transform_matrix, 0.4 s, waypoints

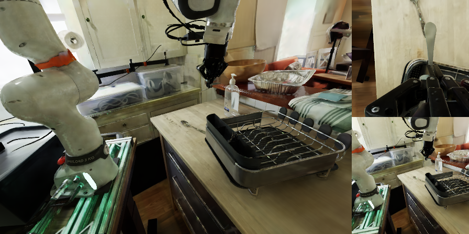R 472 134 294, -9 27 -96, 96 29 0, 6. Camera 288 -452 452, 5 90 -43, 99 -11 -11
matrix: -0.281 0.956 -0.086 0.472 0.916 0.294 0.272 0.134 0.286 -0.003 -0.958 0.294; gripper: 0.006

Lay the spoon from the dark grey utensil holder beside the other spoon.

matrix: -0.449 0.861 -0.239 0.457 0.767 0.509 0.390 0.284 0.458 -0.008 -0.889 0.246; gripper: 0.000
